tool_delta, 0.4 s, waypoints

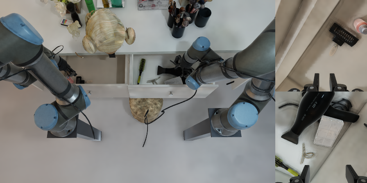R 244 1162 490, -18 98 -8, 51 2 -86, 60. L -431 1188 496, 33 94 -5, -55 24 80, 20. Camera 1117, -1 95 30, 100 1 0

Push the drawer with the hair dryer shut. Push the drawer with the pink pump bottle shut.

R401541472507530445453 L575450413495485456486
